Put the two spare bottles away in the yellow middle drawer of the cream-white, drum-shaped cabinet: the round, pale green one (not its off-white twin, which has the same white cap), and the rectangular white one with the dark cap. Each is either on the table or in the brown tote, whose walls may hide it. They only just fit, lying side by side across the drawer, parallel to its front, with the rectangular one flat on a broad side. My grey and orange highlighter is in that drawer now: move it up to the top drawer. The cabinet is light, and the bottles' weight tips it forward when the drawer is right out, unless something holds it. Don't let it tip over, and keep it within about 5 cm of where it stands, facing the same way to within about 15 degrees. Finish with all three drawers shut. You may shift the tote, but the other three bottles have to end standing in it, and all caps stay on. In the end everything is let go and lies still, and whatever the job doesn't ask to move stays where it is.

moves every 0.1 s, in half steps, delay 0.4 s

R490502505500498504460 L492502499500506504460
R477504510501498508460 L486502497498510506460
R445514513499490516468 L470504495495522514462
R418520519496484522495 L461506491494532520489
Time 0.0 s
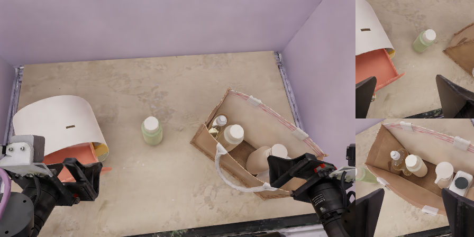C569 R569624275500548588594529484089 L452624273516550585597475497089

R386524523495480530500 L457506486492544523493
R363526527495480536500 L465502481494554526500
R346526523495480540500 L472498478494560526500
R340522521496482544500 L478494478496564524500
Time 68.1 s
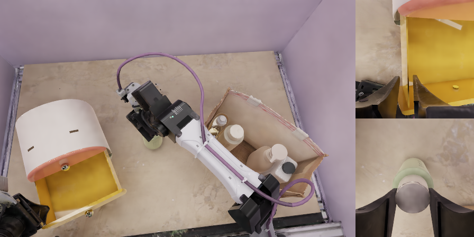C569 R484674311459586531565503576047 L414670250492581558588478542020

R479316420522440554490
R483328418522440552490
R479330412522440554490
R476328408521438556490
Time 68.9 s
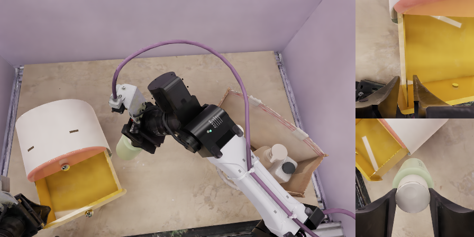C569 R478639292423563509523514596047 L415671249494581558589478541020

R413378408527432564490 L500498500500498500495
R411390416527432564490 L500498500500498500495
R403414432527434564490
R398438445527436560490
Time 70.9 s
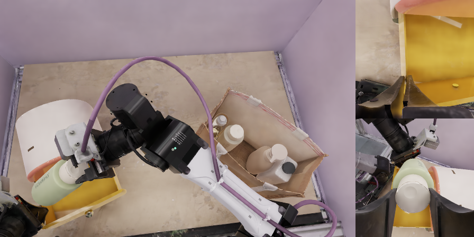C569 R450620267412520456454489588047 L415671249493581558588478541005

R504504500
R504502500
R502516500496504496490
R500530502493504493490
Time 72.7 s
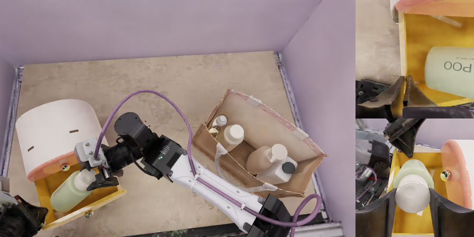C569 R447650266412518456456502590047 L415671249493581558588478541005

R509618507483514458490
R523650508479516442490
R548676504480518422490
R568690502484516408490
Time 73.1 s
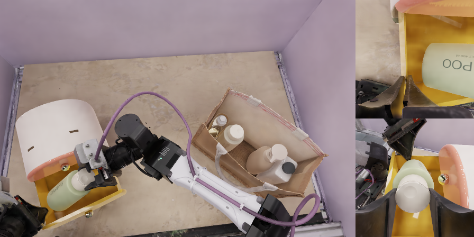C569 R446649266412516456456499590047 L415671249493581558588478541005

R580684503490512401490
R592682504497510397490 L500498504
R596676502501504398490
R604672501505502398490
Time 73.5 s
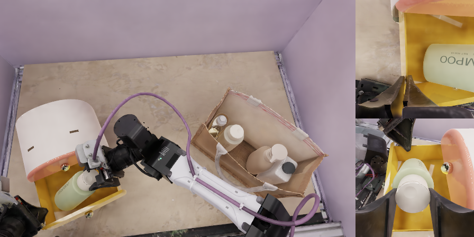C569 R448654266412524459459505591047 L415671249493582557588478542005

R597660498506498406490
R591646498507496414490
R571622496506496432490
R552600498504496448490
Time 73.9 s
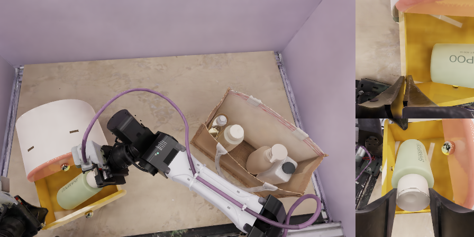C569 R452658268419545463462507592048 L415671249493582557588478542005

R532574499501498466490
R514554503500498480490
R496534504501496494490
R481512506501494506490
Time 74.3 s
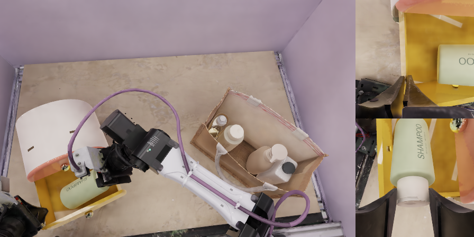C569 R456663269428560465461506592047 L415671249493582557588478542005

R481514506502494504490
R484516505
R488520501
R492522501496496498490
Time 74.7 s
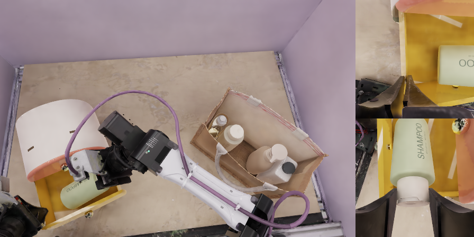C569 R456663269429562467459502591047 L415671249493582557588478542005

R494524499494496498490
R494524498494496496490
R498524496494496496490
R502522494495498494490
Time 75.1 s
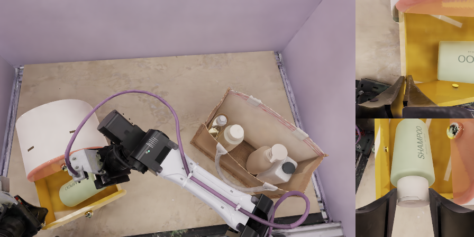C569 R455662270427561468458498591047 L415671249493582557588478542005

R508520495495500494490
R510520495495500492490
R510520495495502492490
R508518495495502492490
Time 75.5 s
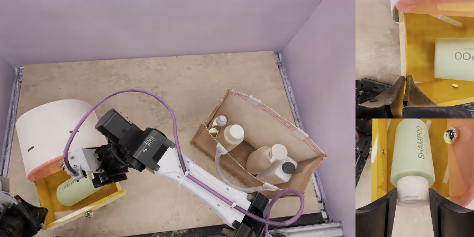C569 R453662271427559466457498590047 L415671249493582557588478542005

R508518495495502492490
R510516495497502492490
R510516497497502494490
R510516497497502494490
R508516497497502494490
R508514495499502494490
R506512495499502494490
R506508495499502494490
R504504494
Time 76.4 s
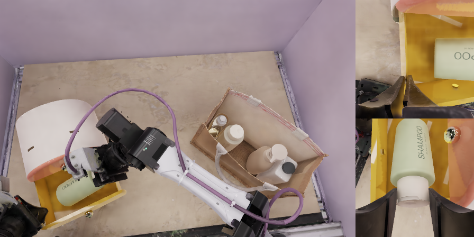C569 R453663271427559466456498590047 L415671249493582557588478542005

R504502496
R483472485500494518490 L508498503502502496495
R462442471498486542490 L514498505505504492495
R458448468496486548490 L514498505505504492495
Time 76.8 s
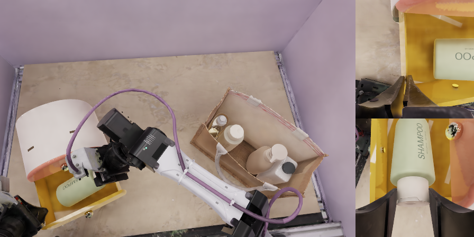C569 R453664271427559465456499590047 L415671249493582557588478542005

R456454470494486550490 L514498505505504492495
R454452474494488546490 L514498505505504492495
R450444480498490544490 L514498505505504492495
R447432482503492538490 L514498505505504492495
R445426481507492537490 L514498505505504492495
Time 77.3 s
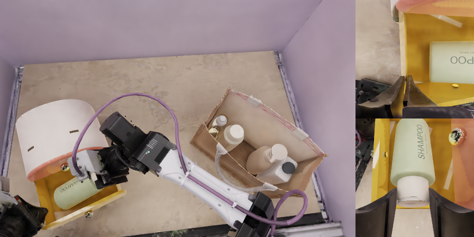C569 R452665269424553463456499590047 L415671249493582557588478542005

R473458506513502513490 L506498502502502496495
R497494534521510494490 L498500500500500502495
R502504546531510487490
R504510550542508481490
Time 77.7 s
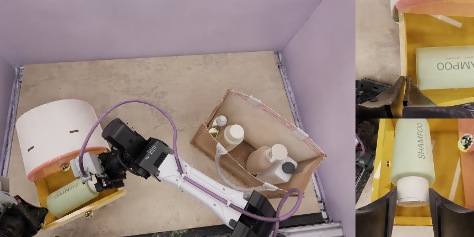C569 R448668265421545459455502589047 L415671249494581558588478542005

R503518556546506478490
R505528561548508474490 L496500500
R505532559544510474490 L496500500
R503530556540510473490
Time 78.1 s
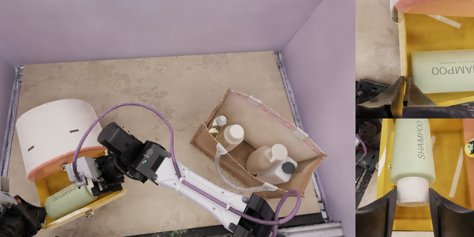C569 R448668263423549461456502590047 L415671249494581558588477541005

R499520554532510483490 L496500500
R496506552525508494490 L496500500
R492498547520506502490 L496500500
R489490541515504507490 L496500500
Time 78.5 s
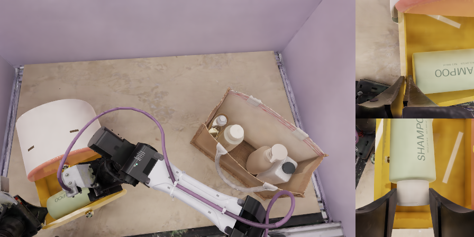C569 R449671264430563467454496589047 L415671249494581558588477541005

R487488539515504507490 L494500499
R487488539515504507490 L494500498
R487488539515504507490 L494500498
R487488539515504507490 L496500498
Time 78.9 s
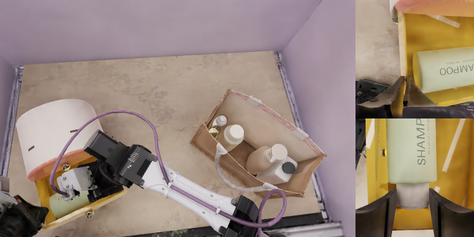C569 R450675265435570470455496589047 L415670249494581558588477541005

R487488541515504507490
R487488537513504507490 L496500500
R487488533513504507490 L494500498
R490486527509504507490 L496500498
R492486521507502507490 L496500500
R493488517505502506490
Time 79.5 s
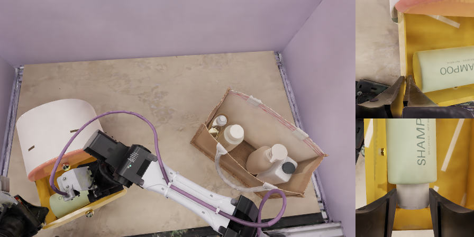C569 R450675266435571471454494589047 L416670249494581558588477541005

R493488511501500506490
R496490506
R496492504 L496500498
R496492500 L496500498
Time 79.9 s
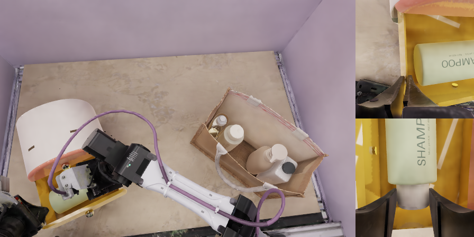C569 R449675268435572475456490589047 L416670249494581558588477541005

R498492498 L496500498
R498492498 L496500498
R498494496
R498494496
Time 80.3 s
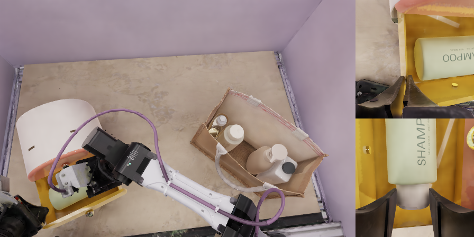C569 R449675270434572477457489589047 L416670249494581558588477541005

R498494496
R498496496
R499496494
R499496494
R499496494
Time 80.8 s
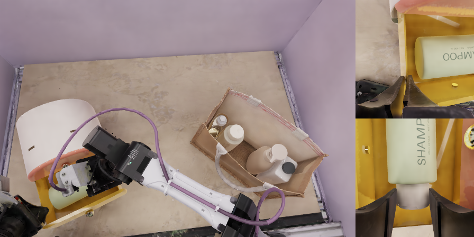C569 R449674270434571477457488589047 L416670249494581558588477541005

R499496494
R499498494
R505508490496500496514 L498502498
R509518487495500492513 L500504496
R516532481497500488512 L501504494
R524550476500500482500 L504506494
R524540476497500486500 L506506497
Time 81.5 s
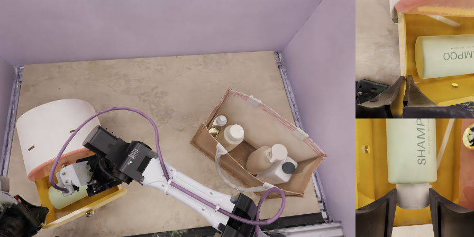C569 R449674270433571477456488589047 L415670249494581558588477541005

R526526480493500487500 L508506497
R532502483483502487500 L508506497
R536480481473502488500 L508506497
R530462474464502493500 L506506497
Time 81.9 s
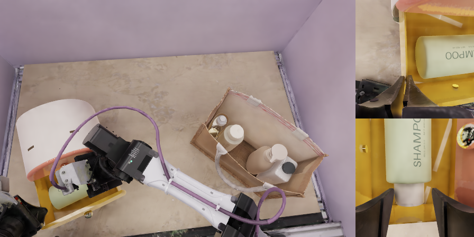C569 R448673271432569477456487589059 L415671249493581558589478541005

R519458463458502498500 L506508497
R507490436456500498460 L506508499
R499512416456498498460 L508506499
R492518407460498503460 L506506499
